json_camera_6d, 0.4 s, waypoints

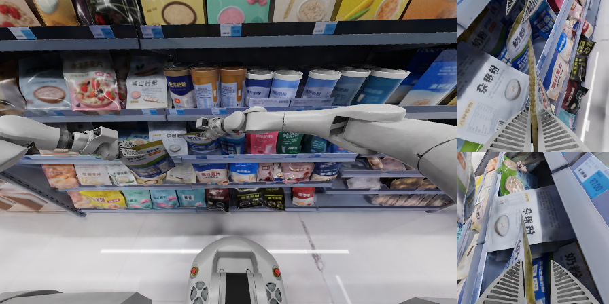R -172 -117 736, -67 -1 75, 10 -99 7, 37. L -416 1 636, 47 15 87, 36 87 -35, 6. Base. Camera 618, -2 -75 -66
{"right": {"position": [-0.172, -0.117, 0.736], "rotation": [-0.740, -0.121, -0.662, 0.100, -0.993, 0.070], "gripper": 0.037}, "left": {"position": [-0.416, 0.001, 0.636], "rotation": [0.807, -0.476, -0.350, 0.360, 0.866, -0.347], "gripper": 0.006}, "base": [0.000, 0.000, 0.000]}

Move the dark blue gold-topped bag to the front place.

{"right": {"position": [-0.165, -0.135, 0.744], "rotation": [-0.672, -0.226, -0.705, 0.332, -0.943, -0.013], "gripper": 0.048}, "left": {"position": [-0.416, 0.000, 0.636], "rotation": [0.805, -0.479, -0.349, 0.365, 0.865, -0.345], "gripper": 0.000}, "base": [0.000, 0.000, 0.000]}
